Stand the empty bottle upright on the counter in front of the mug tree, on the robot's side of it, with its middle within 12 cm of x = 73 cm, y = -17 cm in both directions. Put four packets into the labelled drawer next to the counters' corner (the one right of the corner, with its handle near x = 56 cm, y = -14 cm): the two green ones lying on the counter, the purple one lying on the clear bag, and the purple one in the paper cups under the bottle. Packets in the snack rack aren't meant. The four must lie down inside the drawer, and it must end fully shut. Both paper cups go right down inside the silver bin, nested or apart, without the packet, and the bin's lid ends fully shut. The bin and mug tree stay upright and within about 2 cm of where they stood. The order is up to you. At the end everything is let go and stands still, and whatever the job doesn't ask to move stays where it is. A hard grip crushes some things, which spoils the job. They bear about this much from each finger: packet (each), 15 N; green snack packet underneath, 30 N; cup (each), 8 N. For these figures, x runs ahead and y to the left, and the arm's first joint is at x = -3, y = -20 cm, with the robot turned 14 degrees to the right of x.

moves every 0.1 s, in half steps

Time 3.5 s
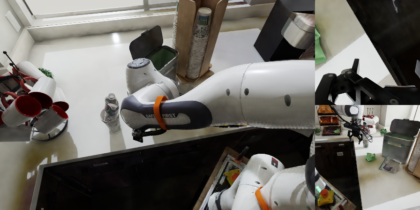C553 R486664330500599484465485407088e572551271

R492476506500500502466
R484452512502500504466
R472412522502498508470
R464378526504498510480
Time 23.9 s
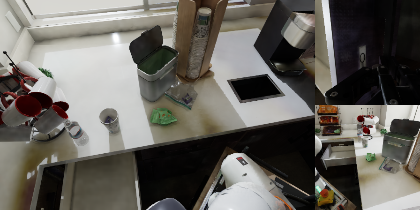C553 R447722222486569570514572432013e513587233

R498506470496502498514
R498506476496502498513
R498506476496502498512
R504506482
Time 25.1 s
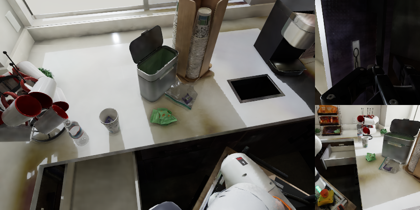C553 R446722218486571569513571430025e513589232

R506502504
R506502504
R504502504
R504502504
R504502504
R504502504
R504502504
R504502504
R504502504
R508480486
R512458470
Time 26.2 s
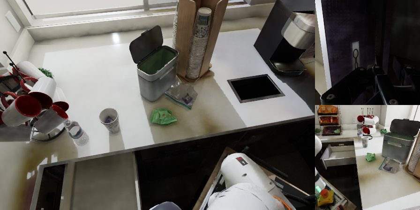C553 R447722218487571569514571430025e513589232

R510422458492498498500
R498384456484494500500
R480354500462488496500
R472338546442484490500
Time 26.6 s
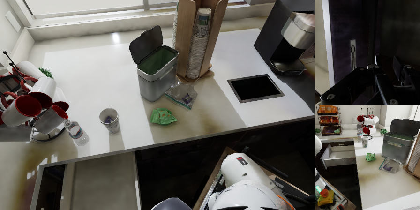C553 R450713209491579560519561423025e517581236

R471340600440472478540
R479344638448462470540
R493362650472448462540
R505382640490436458540
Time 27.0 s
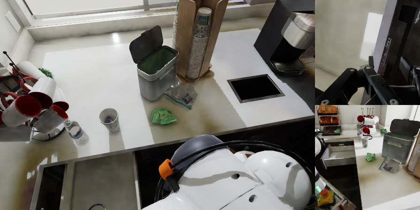C553 R445693227501593538542534416052e528565254

R507398624504430456540
R509404620512428452532
R503408626516428452522
R495406636520428452513
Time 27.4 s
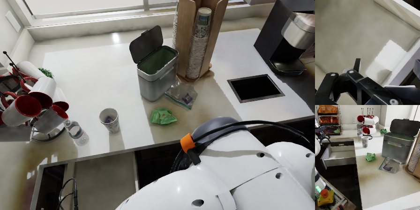C553 R448683245512589543577519439086e533561260

R491410650526430458500
R487414662532430462500
R489424672540434470500
R493434678546436476500
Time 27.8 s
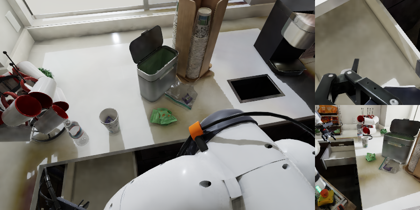C553 R448675266514579559595505470088e535560262

R501450682550442486500
R509458682552444494500
R511466678552446500500
R511470674552448504500
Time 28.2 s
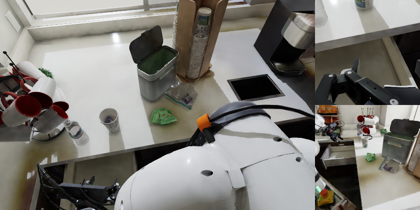C553 R449673292502560580600501497088e538558264

R513474668550448506500
R511478664548450508500
R505484652540456510500
R499490640532462510500
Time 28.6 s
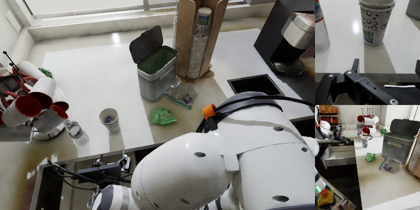C553 R451673314485539591598497517088e540557268

R485496622518474510500
R473504606508482510500
R465506582502488510500
R462508564500490510500
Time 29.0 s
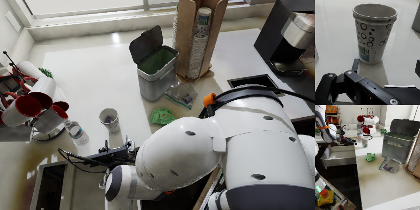C553 R452675332477531592597496525088e539558272

R462502540498492510500
R464498522498492510500
R468494512498492510500
R472490508498492510500
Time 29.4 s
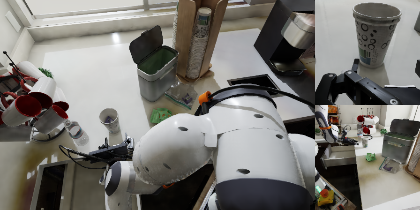C553 R451676336477531592597495526088e537559274

R474490508498492510500
R474488508498492510500
R480490508498494508500
R488492506498496506500
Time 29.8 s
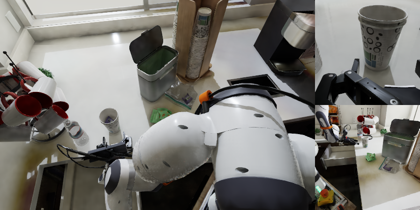C553 R448676337473531591596499528088e537559274

R496494502
R500496498
R502496498
R502496498
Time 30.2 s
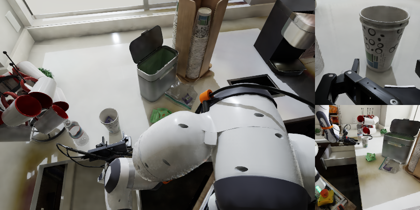C553 R447676337472531591596500529088e537559274

R502496498
R502496498
R504496498
R504498498
R504498498
R504500498
R504500498
R496500514
R486500528
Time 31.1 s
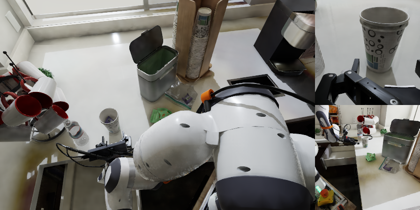C553 R447675337472531591596501529088e537559274

R478498544
R472500554
R470502558
R470506558
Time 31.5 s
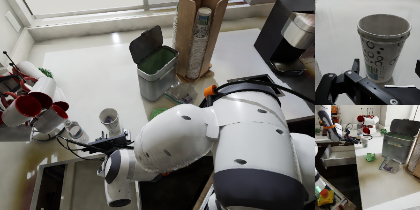C553 R446673344471531591596502529088e537559276

R470512556
R470514554
R470516550502500494500
R472516546502500494500
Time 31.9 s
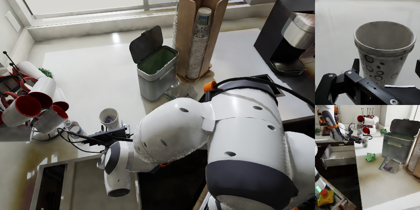C553 R444673351472531591596503529088e536560278

R472516544502500494500
R474516542
R476516532
R480516522
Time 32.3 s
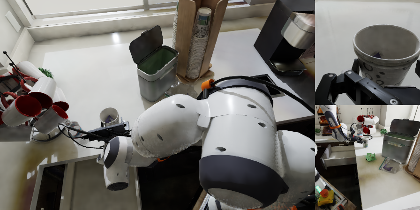C553 R443673355472530591596502529088e535561280

R482514514
R482514510
R482512510
R482512510
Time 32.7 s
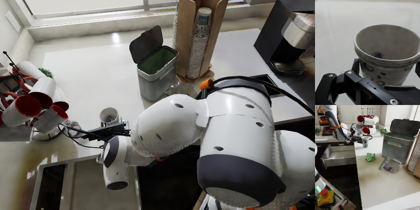C553 R442673356472530591596501529088e534561280

R484512510
R490510508
R494508504
hold
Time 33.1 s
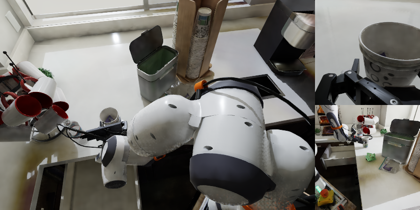C553 R441675357472531591596500529088e532563281

hold
R502496498
R504496498
R504496498
R504496498
R504496498
R504496498
R504496498
R504496498
R504496498498500500488
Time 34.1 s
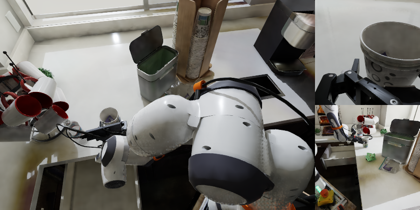C553 R440675357472531591596500529086e531563281

R504496498498500500488
R504496498500500500491
R506498498
R506500500
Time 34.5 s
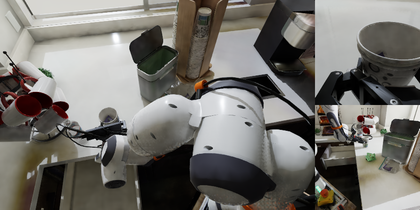C553 R440675357472531591596500529077e532563281

R504500500
R502484500
R502468500
R504446494
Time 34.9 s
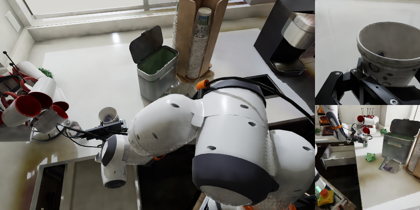C553 R440673357472530591595500530077e534562280

R508430486
R510434484
R510440480
R508464482
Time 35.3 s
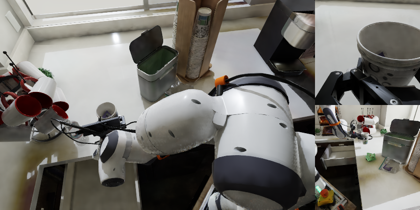C553 R441664356472530591596500530077e539558278

R504484484
R502498488
R500506490
R498506492
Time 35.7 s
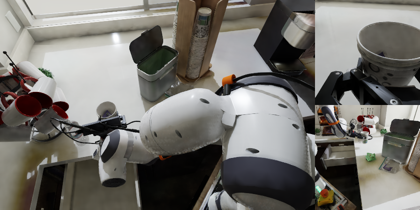C553 R442661355472530591595500530077e542557278

R496504492
R496502494
R496502496
hold
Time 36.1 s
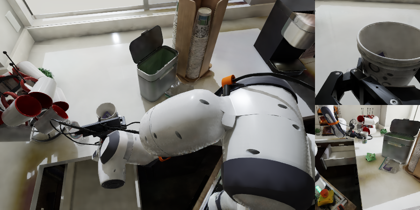C553 R442662354472531591596500530077e542557277

hold
hold
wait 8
R496502500
R504498472498506502500
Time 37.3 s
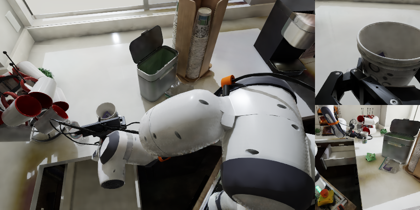C553 R442662354473531591596500529077e542557277

R514496444496510504500
R521492406492518510500
R529486378492522514500
R521486360488528528500
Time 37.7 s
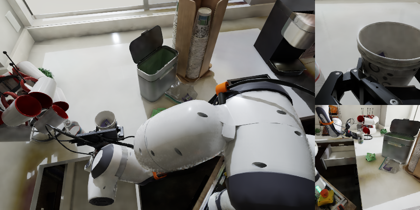C553 R443662341481534592598505519077e541557274

R511486354486532540500
R491490362486538554500
R471492372486542562500
R457508390485544566500
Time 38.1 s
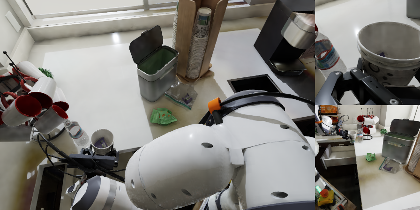C553 R442661317489538592596529499077e539558268

R451528402485544568500
R455556426487544572500
R460576444491542572500
R470600470493542574500
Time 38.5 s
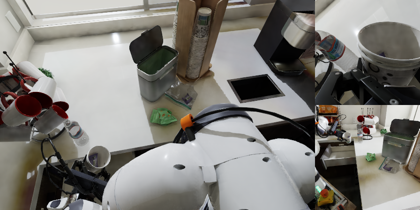C553 R436668304494543590579558478077e530563265

R478614486495540574500
R486626498497540576500
R488630504499538578500
R484632508501536578500
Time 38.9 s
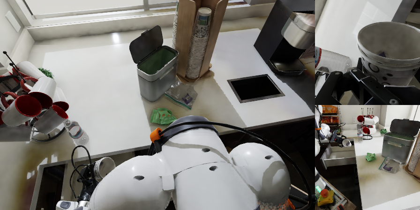C553 R437685302498544590552577464077e520570265

R478632510501534578500
R476630510501530578500
R474626512501530576500
R474606512501526572500
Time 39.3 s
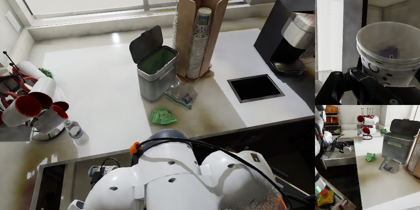C553 R438705302499544590514589457077e509581264

R474588510501524566500
R474566510502520560500
R474550508502518554500
R476528510502510538500
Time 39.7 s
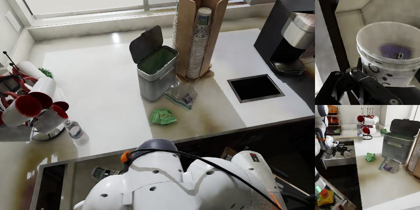C553 R437719302500544590481588457077e502591262

R476512510504502524500
R478500510504498516500
R480496510502496512500
R482494510502496510500
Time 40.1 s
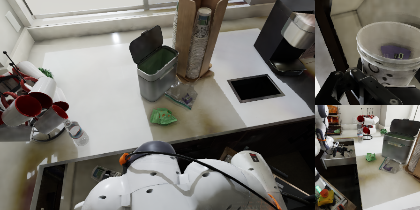C553 R436720302499543590475587458077e501592262

R484496510502496510500
R488496508502496508500
R492498504
R498498502
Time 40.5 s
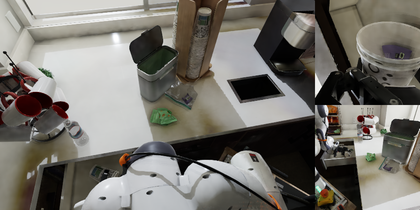C553 R434720303496542591472587458077e501592261

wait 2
R504500500
R504500500
R504500500
R504500500
hold
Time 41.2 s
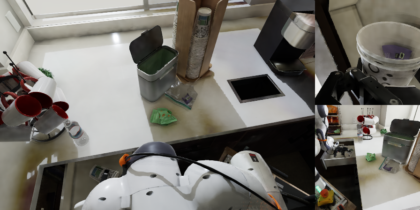C553 R434720303496542591472587458077e501592261

hold
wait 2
R500494500500510522500
R500490500498520544500
R500488500498524552500
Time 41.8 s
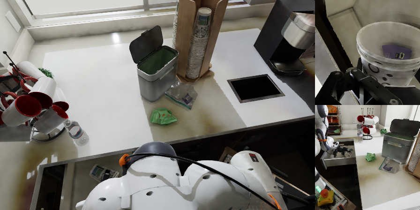C553 R435720303496542591463584459077e501592261

R500486500498524552500
R502488500498518534500
R504490498498510520500
R506494498498506508500
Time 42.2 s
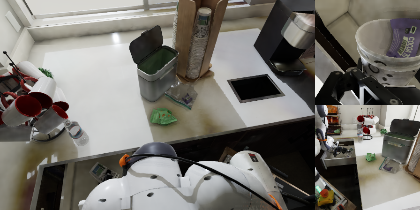C553 R434719303495542591442573463077e502592261

R506496498
R506496498
R506496498
R506502498500490472500
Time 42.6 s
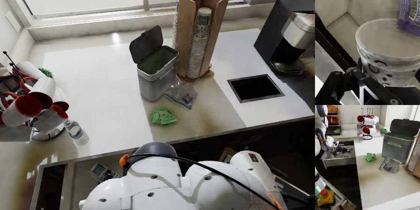C553 R434719303495542591442573463077e502592261

R506508498502478446500
R500500498503468426500
R494488498503466420500
R484462496503468424500
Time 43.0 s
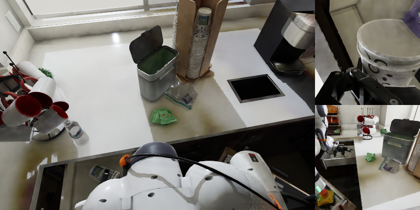C553 R434719303495542591469586459077e502592261

R478438496503468428500
R480418496503470430500
R486408496503472430500
R498406496505472430500
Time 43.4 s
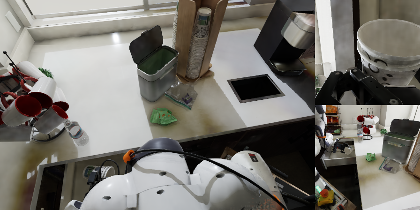C553 R430710303493542590506591458077e505587261

R508406498505472428500
R514408498505474430500
R516410500505474430500
R514422502502478440500
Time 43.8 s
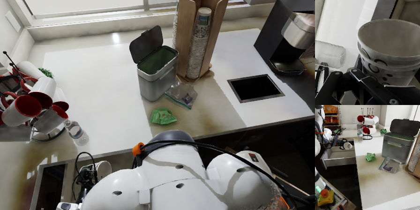C553 R429695302493542590544582465077e511578262

R514434502502482448500
R514458502502490464500
R514476502502496478500
R512490500502500486500
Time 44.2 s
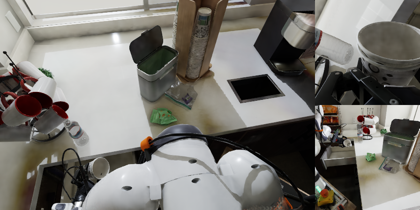C553 R429689302493542590558575469077e515574262

R510496500502502490500
R508496500500502490500
R506494502500502492500
R502496502500502494500
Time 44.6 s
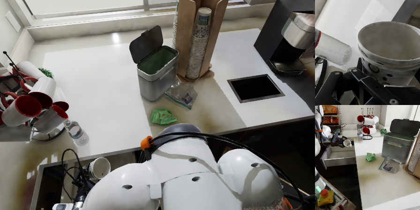C553 R431689302495542591560574469077e515574263

R500496502
R496496500
R494498498
R494498498
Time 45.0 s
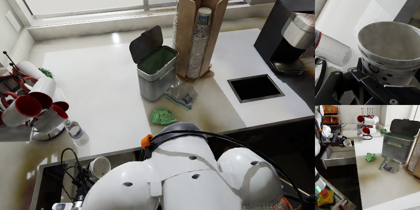C553 R431688302496542591561573469077e515574263

R496500500
hold
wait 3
R502476500502494486500
R506448502504488472500
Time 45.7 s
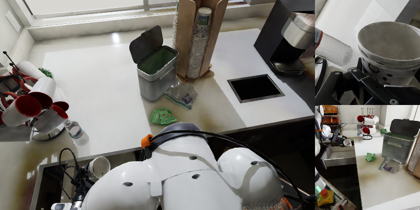C553 R431687302496542591564571470077e516574263

R510410502506480456500
R516380500508474444500
R528370512508472438500
R540370524509470434500
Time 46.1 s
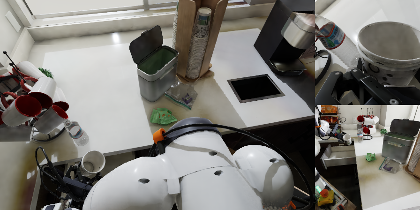C553 R430674303497539592582554480077e521569263

R562398560506472438500
R575424591506474442500
R585462619506478452500
R583488633506478462500
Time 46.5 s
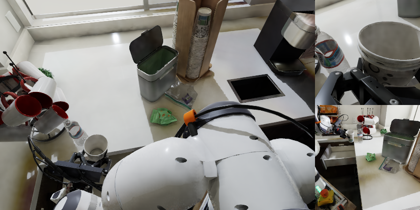C553 R440660316500536593597524491077e533561267

R581506639504478468500
R581512635504480470500
R577516627502480472500
R573518621502480474500
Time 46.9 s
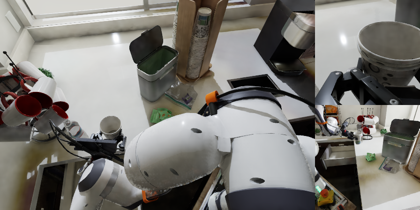C553 R451661339500532595600508498077e539558272

R555538588500482480500
R540558558500484486500
R520566522498488492500
R506570502498490498500
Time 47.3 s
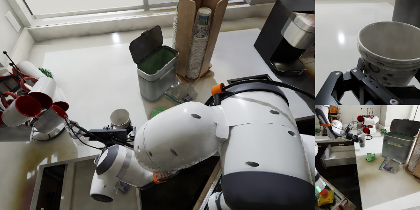C553 R458667349499532595600498502077e539558275

R496564496498492502500
R492560496498492504500
R490544498498494506500
R488530498498494508500
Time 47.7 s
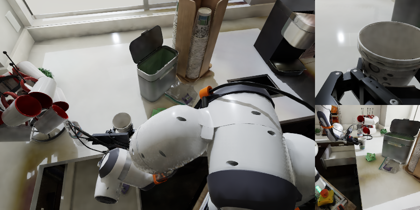C553 R459673349499532595600496502077e536560276

R486518498498494508512
R486514498498494508512
R486512498498494508509
R488514498498494508500
